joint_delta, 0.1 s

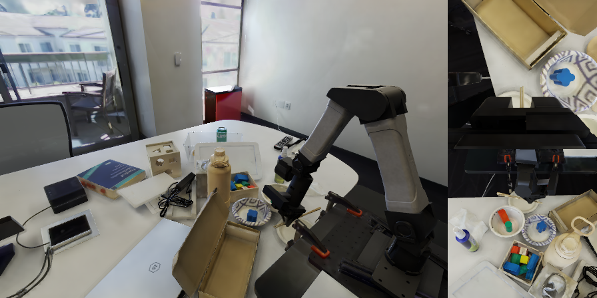R joints -9 123 50 -15 -21 -83, 295 -25 53, 9 35 -93, 97 -26 -1, 7. Camera 45 524 637, 65 -60 -47, -67 -74 3

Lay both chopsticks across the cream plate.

R500539499536501501495
